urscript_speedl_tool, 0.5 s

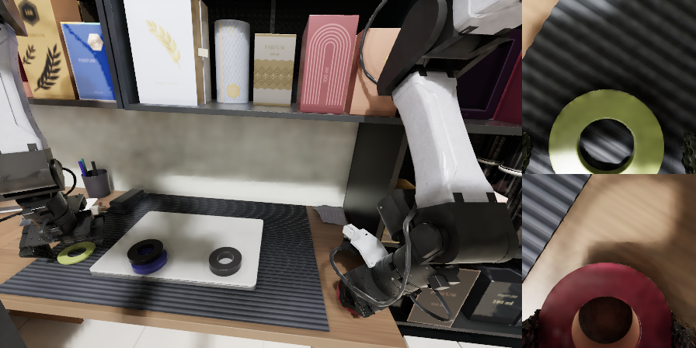R 205 373 314, -20 89 41, 90 1 43, 71. L -424 375 421, -18 92 35, 89 0 45, 93. Camera 398, 1 38 93, 100 -4 0

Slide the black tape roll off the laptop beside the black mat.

speedl(in_tool([-0.002, 0.000, -0.002, 0.00, 0.00, 0.00]), a=5) # right
rq_move(108) # right
speedl(in_tool([0.000, 0.000, 0.000, 0.00, 0.00, 0.00]), a=5) # left
rq_move(0) # left
